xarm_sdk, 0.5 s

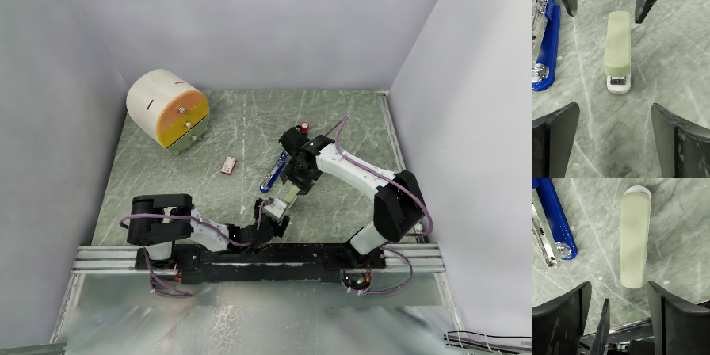R 221 -108 95, 21 2 -98, -59 -79 -14, 54. L 146 -60 58, 78 -56 -27, -58 -81 -2, 66. Camera -185 -7 936, 46 -1 -89, -1 -100 1
right.set_servo_cartesian([221.0, -107.9, 95.1, -171.6, -8.6, -38.2])
right.set_gripper_position(532)
left.set_servo_cartesian([145.5, -59.9, 57.8, -176.5, -74.3, -39.1])
left.set_gripper_position(649)

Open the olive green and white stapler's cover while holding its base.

right.set_servo_cartesian([210.3, -102.3, 92.8, -170.7, -7.4, -36.9])
right.set_gripper_position(540)
left.set_servo_cartesian([145.1, -59.1, 56.8, -175.6, -73.8, -40.2])
left.set_gripper_position(645)
